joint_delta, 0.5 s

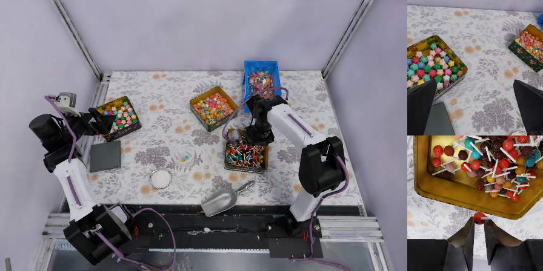R joints 21 101 81 -70 -5 -82, 299 -208 102, -3 7 -100, 97 24 -1, 13. L joints 36 60 50 -10 52 1, 318 377 269, 93 -29 -21, -23 -94 26, 98. Camera -157 3 960, 50 2 -87, 1 -100 -2

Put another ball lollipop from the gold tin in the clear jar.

R564528585455495577494
